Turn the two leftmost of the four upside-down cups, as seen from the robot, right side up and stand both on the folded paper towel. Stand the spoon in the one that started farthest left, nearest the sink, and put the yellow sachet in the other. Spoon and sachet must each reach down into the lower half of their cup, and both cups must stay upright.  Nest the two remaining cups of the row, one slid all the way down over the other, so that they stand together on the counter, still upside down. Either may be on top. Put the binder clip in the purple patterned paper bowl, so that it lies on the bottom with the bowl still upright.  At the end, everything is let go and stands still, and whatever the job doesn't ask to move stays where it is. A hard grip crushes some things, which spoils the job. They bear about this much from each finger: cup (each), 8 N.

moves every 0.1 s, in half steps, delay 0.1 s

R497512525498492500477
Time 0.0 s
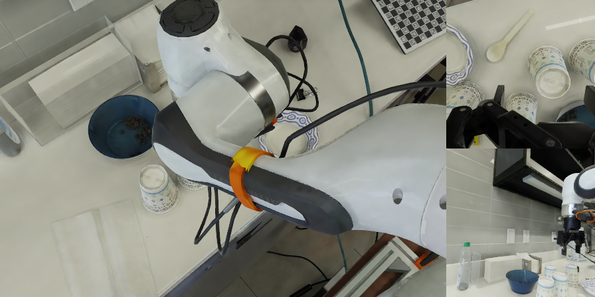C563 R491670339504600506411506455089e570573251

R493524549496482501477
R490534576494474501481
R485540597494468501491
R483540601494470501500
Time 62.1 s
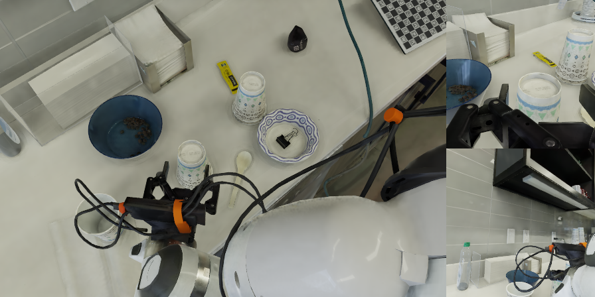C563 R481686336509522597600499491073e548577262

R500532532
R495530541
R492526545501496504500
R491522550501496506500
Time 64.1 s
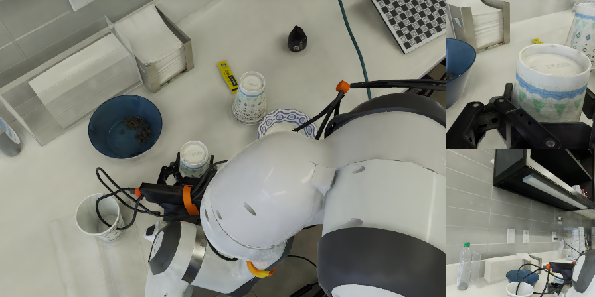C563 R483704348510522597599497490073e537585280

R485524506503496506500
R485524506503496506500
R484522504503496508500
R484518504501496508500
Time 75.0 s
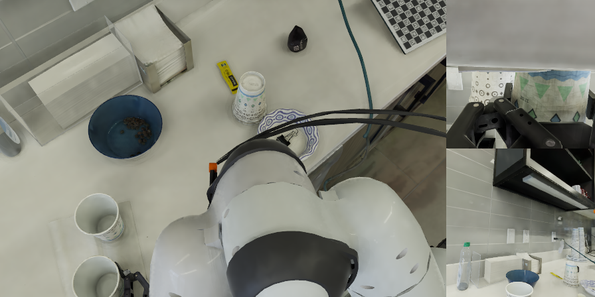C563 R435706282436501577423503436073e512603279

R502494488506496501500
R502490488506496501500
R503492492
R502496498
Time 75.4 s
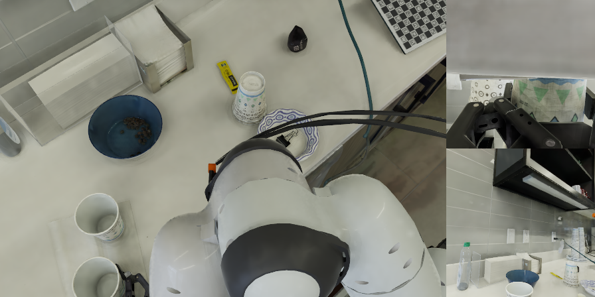C563 R436706280435499576424504435073e511605281

hold
hold
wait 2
Re502484471
Re505472445
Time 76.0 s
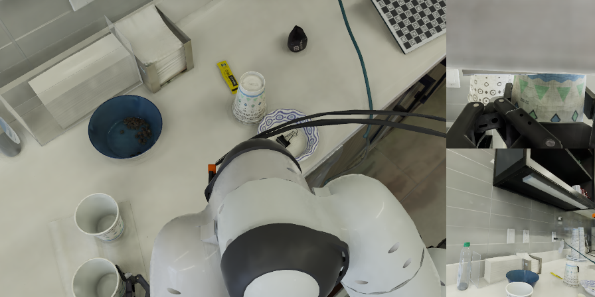C563 R436705280435499576424505435073e511604279

Re507460416
R497494496e512450395
R495486493e519446384
R493482493e525450386
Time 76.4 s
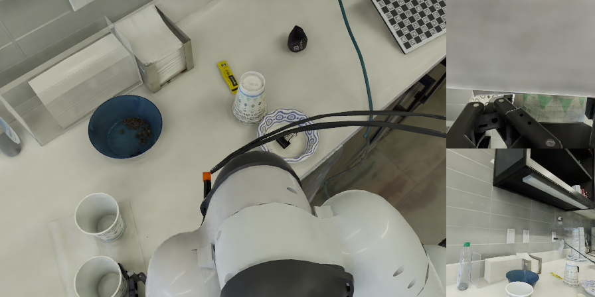C563 R436707281435498576424507435073e511601270

R495486497e526460392
R501498504e516476427
R505508507
R508518511
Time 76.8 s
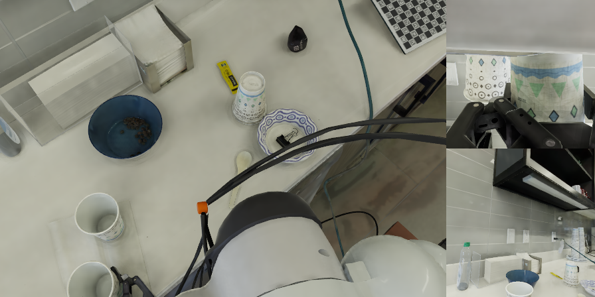C563 R435702279434497575425503434073e515595257

R508522513
R507520507
R504516499
R501510494
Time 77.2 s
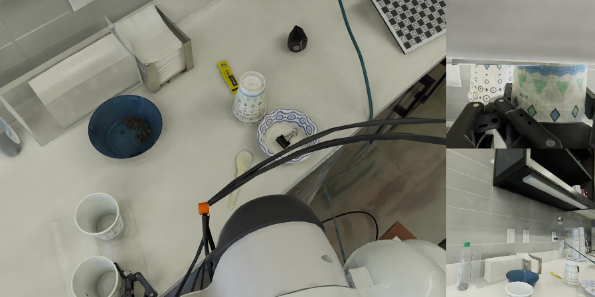C563 R436705281435499576424504435073e515595256

R499504492
R497500494
R497496496
R498496498
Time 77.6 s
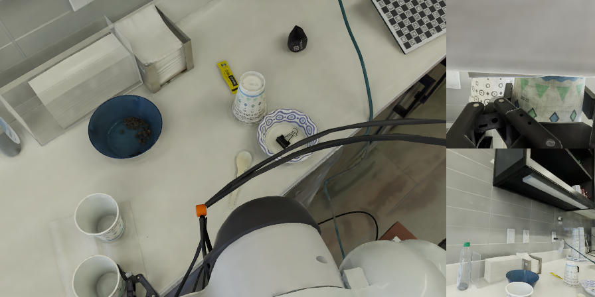C563 R436706281435499576424505435073e514595256

R498496500
R498496500
R498496500
R498496500
R498496500
R498496500
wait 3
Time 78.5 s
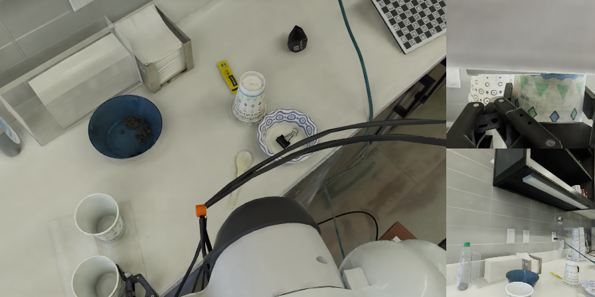C563 R436705281435498576424505435073e514595256

hold
R500500498500500500511
R500502498500500500511
R500502498500500500508
hold
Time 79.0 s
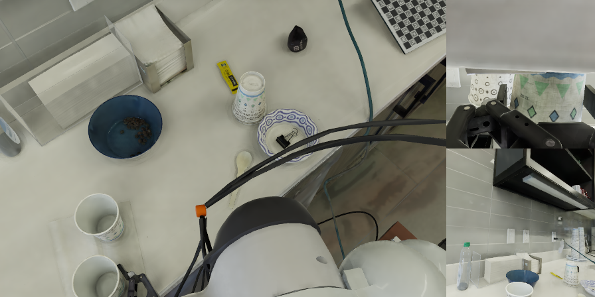C563 R436705280435498576424505435084e514596256

R519496477503500495500e500500514
R538490456507500491500e505496505
R555460442512502484500
R567430440517502477500
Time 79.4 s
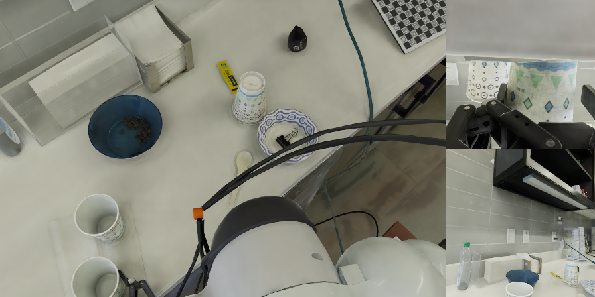C563 R439704273435498576424508435084e517593255

R557386458514502482500
R546348482509500489500
R534338530498506488500
R532342568490510483500
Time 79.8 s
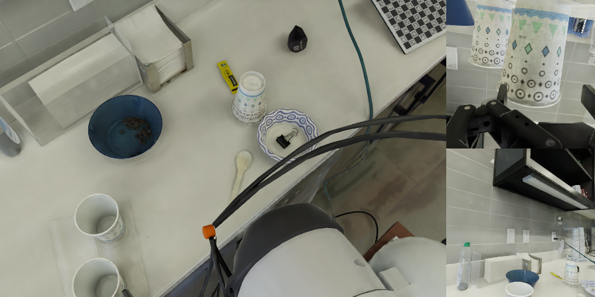C563 R443690267436499576424513436084e529586252

R530382569492508485500
R533416580490508483500
R536454586487510480500
R536478598482512474500
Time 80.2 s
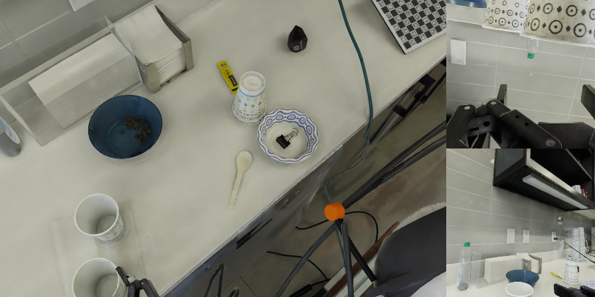C563 R444675277440508579422513439084e552576248

R529486581487510480500
R529492581485510480500
R531502581483512478500
R532508590478512475500
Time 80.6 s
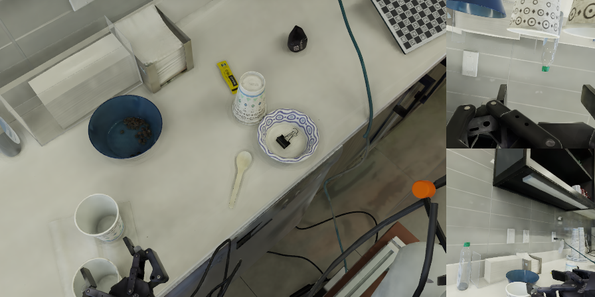C563 R446674290446518582419516443084e562574247

R528504573483510480500
R526504573481510480500
R526506573479510481500
R526512585477510479500
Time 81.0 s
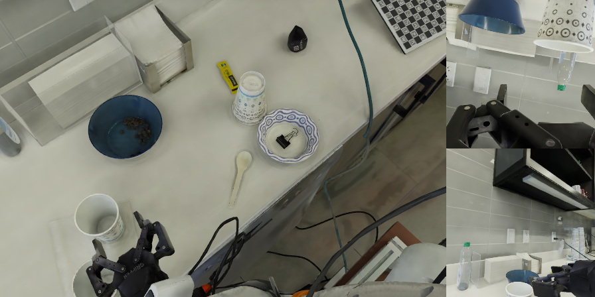C563 R450677303454531583417518447084e565574248

R519506568481508482500
R520508570479508483500
R522512570477506483500
R525514581475508481500
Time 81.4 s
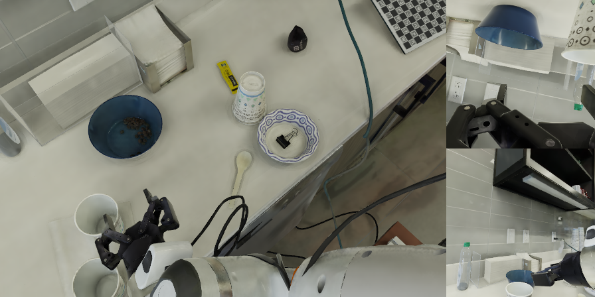C563 R453678313460540582416520450084e566574250

R521510566480506485500
R519512568478506485500
R519516568476504485500
R521522578474506483500
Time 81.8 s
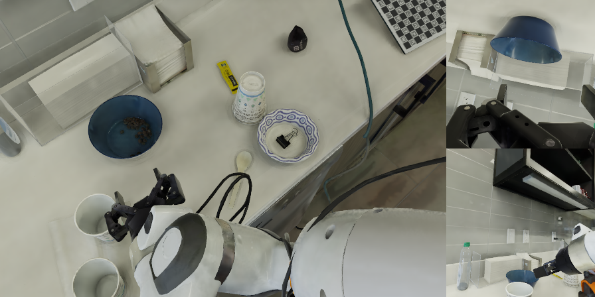C563 R457680326468551580414521453084e565573253

R515518565478504487500
R515520567478502487500
R515522569476502487500
R519526578474504487500
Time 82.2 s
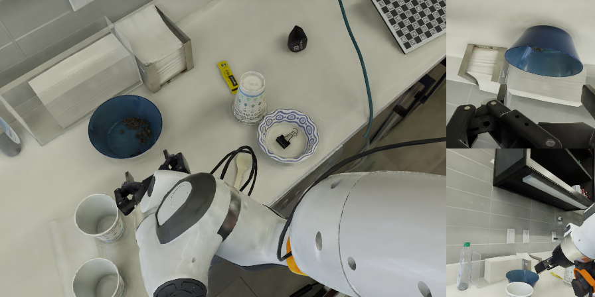C563 R461683337475560576414522454084e564574257

R513518563479502491500
R513520567477502491500
R513520569475500491500
R519522580472502490500
